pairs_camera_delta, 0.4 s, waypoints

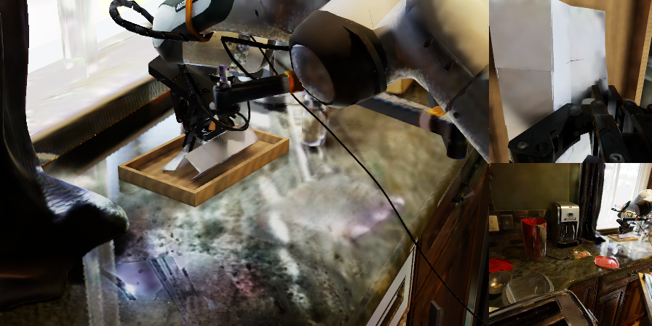R -93 -36 1421, -27 76 59, -76 -54 36, 9. Camera 612, 0 -90 -43

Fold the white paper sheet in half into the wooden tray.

position x=-1 y=-8 z=-5 rotation rx=-0.5 ry=+0.3 rz=+0.4 grip=-9
